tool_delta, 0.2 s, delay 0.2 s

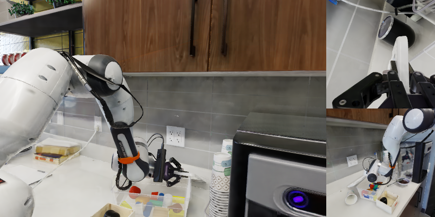R 114 405 874, 93 26 26, -9 86 -51, 14. Camera 545, 0 11 99, 100 -3 0

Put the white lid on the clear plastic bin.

R538469475511485508486
